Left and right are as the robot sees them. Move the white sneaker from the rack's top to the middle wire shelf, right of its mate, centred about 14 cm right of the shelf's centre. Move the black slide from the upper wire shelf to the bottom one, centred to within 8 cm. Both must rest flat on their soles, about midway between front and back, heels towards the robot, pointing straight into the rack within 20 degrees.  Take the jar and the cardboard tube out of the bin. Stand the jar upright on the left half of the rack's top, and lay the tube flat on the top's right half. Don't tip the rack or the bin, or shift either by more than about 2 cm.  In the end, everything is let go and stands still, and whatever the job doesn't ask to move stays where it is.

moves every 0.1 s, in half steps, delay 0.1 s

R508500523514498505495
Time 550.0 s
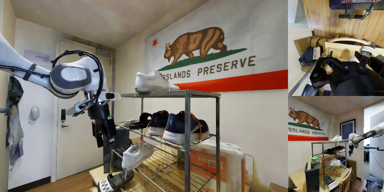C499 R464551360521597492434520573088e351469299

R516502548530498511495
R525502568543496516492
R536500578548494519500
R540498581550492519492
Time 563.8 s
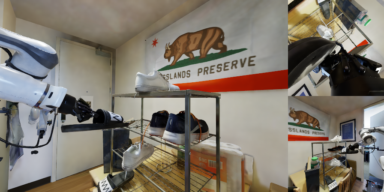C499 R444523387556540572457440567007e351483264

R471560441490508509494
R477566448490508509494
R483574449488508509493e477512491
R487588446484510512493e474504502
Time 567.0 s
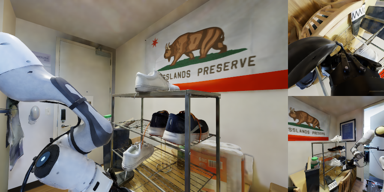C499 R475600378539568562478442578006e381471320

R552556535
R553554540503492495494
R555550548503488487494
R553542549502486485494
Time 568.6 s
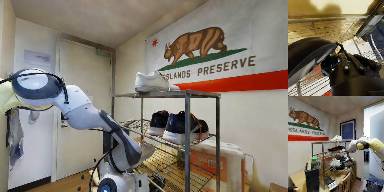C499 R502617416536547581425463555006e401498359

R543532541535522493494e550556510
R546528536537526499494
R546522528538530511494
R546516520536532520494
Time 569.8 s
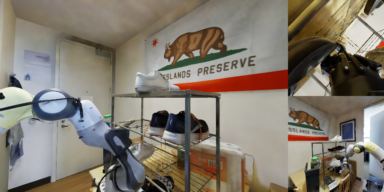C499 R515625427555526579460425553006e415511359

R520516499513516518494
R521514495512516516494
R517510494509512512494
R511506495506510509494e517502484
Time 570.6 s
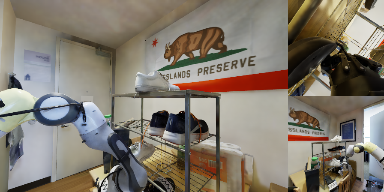C499 R517628429557526578468419550006e419513357

R504500491503506503494
R502502491
R500502492
R498502492
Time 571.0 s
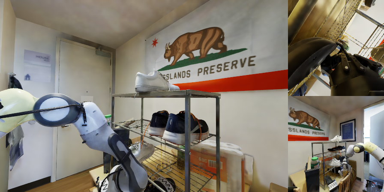C499 R518628429558525578471418549006e420513356

R498502492
R498502492
R498502492
R498502492
R498502492
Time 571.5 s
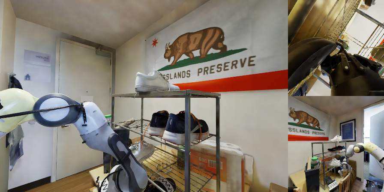C499 R518627429558525577471418549006e420513355

R496502493498500500525
R497502495498500500525
R497502495498500500524
R498496500500500498515
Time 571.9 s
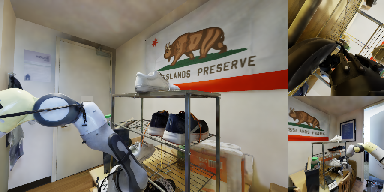C499 R518629427559527576472418550020e420513355

R498490507501498498506
R495490512
R495490512
R495492512
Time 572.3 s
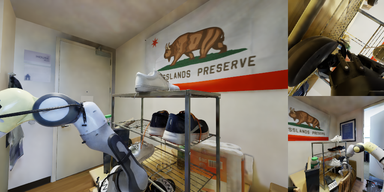C499 R518629426559527576472418551031e420513355

R494496510
R497498505
hold
hold
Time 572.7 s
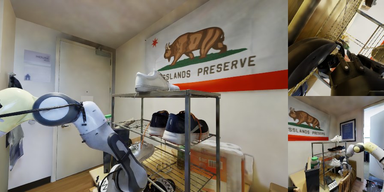C499 R517628428559526577471418550031e419512355

R484492477503500503500
R469484456506500509500
R461480433510508516500
R459474417514512523500
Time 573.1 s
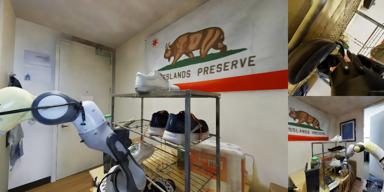C499 R515628425559526577473417549031e419511354

R471476416518522531500e496440441
R482480420521528536500e500446440
R491490436521532542500
R495502448518532547500
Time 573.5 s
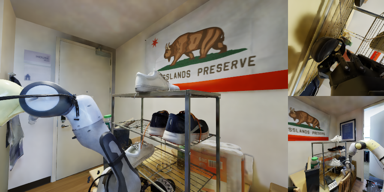C499 R512626414563528573489411544031e418504348

R497510462514532550500
R497512472515530552500
R496514476513530552500
R499516478513530554500
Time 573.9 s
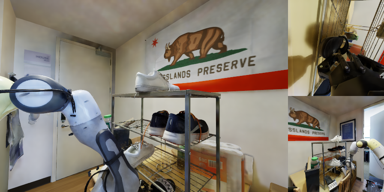C499 R510627407565538566516409538031e418500344

R495510472515528554500
R490504467515528554500
R471488458515520546500
R455474451513512538500
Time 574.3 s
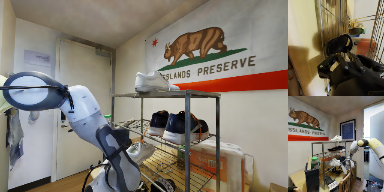C499 R507629403562550560543414528031e417497341

R442462446514508532500
R448464455510506524500
R443458454511504520500
R437454454511502520500
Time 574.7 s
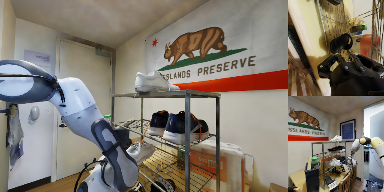C499 R501626396558555560555419520031e414491335

R428450450513502521500e441440459
R442454457511502518500e446450466
R432432451515502521500
R423410445520502524500
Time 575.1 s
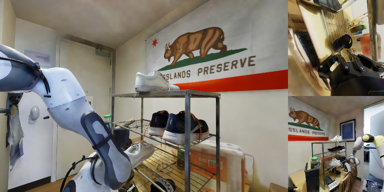C499 R491621390553557562563424517031e407484330

R421380439525504525504
R423356439528506522500
R436334450529508518509
R447322461530510513505
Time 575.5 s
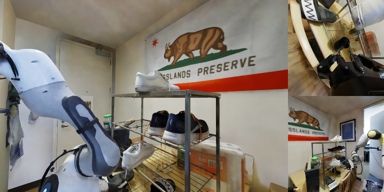C499 R481607382548556567571430508035e392475322

R458318471530510511509
R463318476528510512505
R470320479528512512509
R478320479528516512505
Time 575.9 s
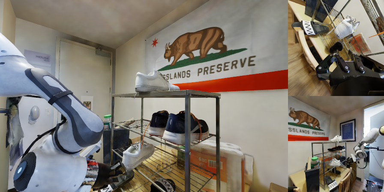C499 R476583379547549573575434495044e369468313

R485320481528520512510
R487322482528524512506
R493324489528528514513
R496324493528532514508
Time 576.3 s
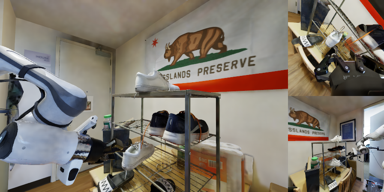C499 R473557377552541575577440479056e347470305

R504324499528538514516
R511324503530542513509
R519322512532544515516
R527322518534546514508
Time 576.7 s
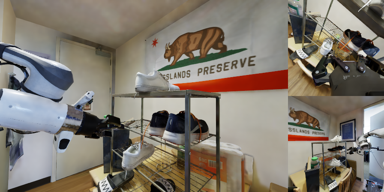C499 R472534377562534571575449458073e333474298

R533324525538544513514
R538326530542544512507
R544332535546540511506
R548338538550536510500
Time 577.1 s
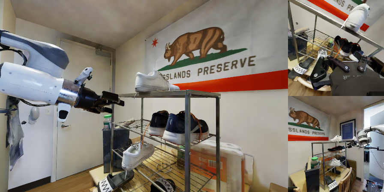C499 R473509379574525562567462436088e329476297

R557350540553532508500
R565358540555530505500
R569364539554528503500
R568364541554524501500
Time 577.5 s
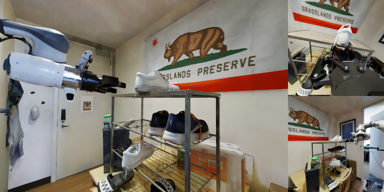C499 R476489384582511556557483420088e328476306

R555398532539516499500
R545430522525508500500e526494557
R534460512513504501500
R527474510509502502500
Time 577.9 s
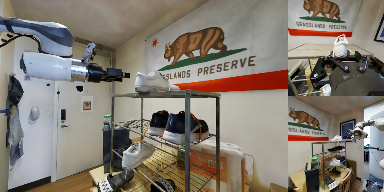C499 R480477388586501551551496414088e328476317

R523478509507502502500
R521478509507500502500
R518482508507500502500
R514488505
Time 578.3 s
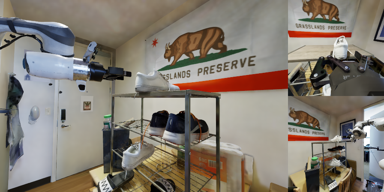C499 R482475388587500550550499413088e329476319

R509496504
hold
hold
R495502497
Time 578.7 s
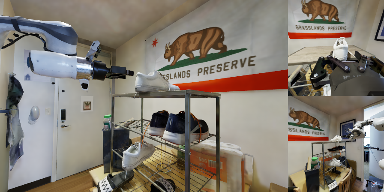C499 R484474389586500550550501414088e331475320

R495500497
R495500495
R495502497
R495502497
R495502497
R495502497
R495502497
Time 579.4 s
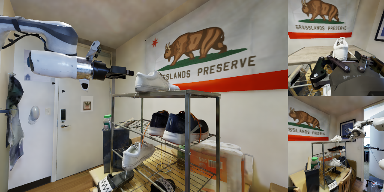C499 R484474389586500550550500414088e331475320

R495502497
R498502499
R498504499
R498504500
R498504500
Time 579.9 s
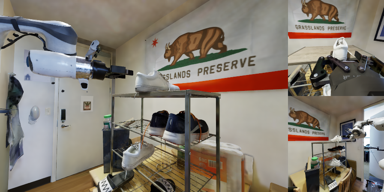C499 R484473389587500550550500413088e331475320

hold
hold
hold
hold
hold
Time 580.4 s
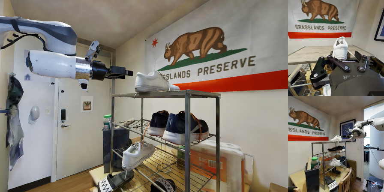C499 R483474389587500550550500413088e331475320

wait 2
R526506514
R552514528
R560514533500502500500
R577510539e563490563
R589502542
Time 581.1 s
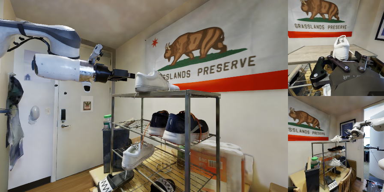C499 R487477392587501550550500413088e333475324

R593494545
R593490545
R591486542
R586484539e585492537
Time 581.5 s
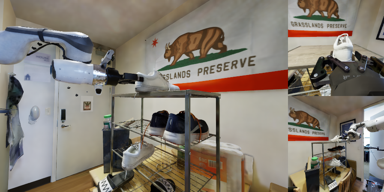C499 R497479398587502549549499413088e341474332

R574482533e572496534
R562480528
R542478519
R528478512
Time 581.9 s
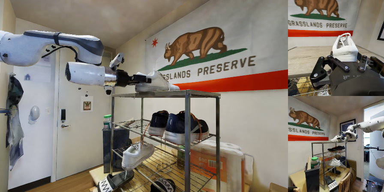C499 R505480402587502549549499413088e350474337

R518478508
R516482506
R516484504
R516484504
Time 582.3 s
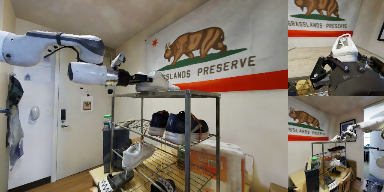C499 R506478402587501549549499413088e351474338

R514488505504498499460
R513494503502498500460
R509500502500500500460
R504500501500500500460
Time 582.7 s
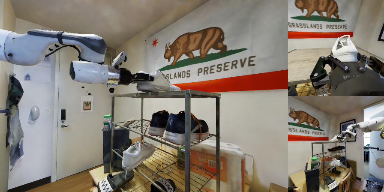C499 R508477403587500549549500413086e353473337

R500502500500500500460
hold
hold
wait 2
R488470493501500498490
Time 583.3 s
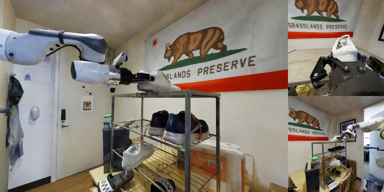C499 R509477403587500549549500413085e353473337

R479436489503500495490
R469404483504500491490
R464378480503500489490
R470394485504500491490
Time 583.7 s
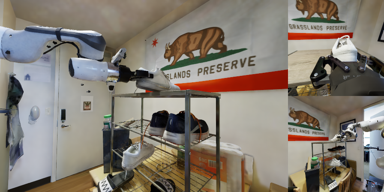C499 R507472402587499549549500413085e353473335

R479420491504500493490
R488450495
R493464496
R493468496
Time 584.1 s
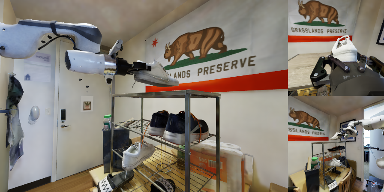C499 R504464401587496549549500413085e352472332

R493466496
R491466498
R491474498
R494486499
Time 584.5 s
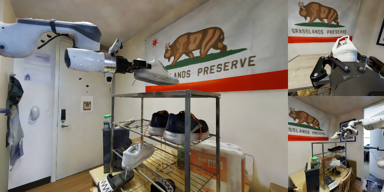C499 R504461401587495550550500413085e352472332

R496496499
hold
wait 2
R487506470
R476512444501498496490
